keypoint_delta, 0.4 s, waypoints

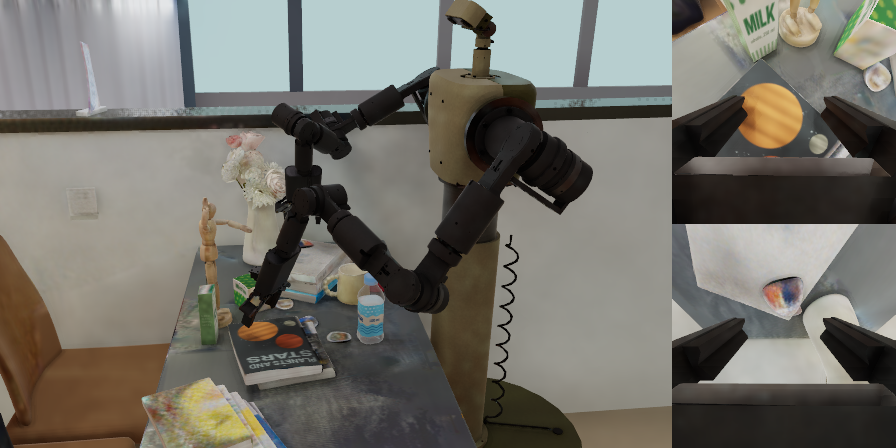R -96 638 1766, -5 89 46, -99 -1 -10, 76. L -179 713 1344, -34 90 28, 50 -8 86, 78. Camera 791, 0 34 94, 100 0 0

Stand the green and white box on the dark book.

R502504499504499501495499500 L506525612509480526461467566
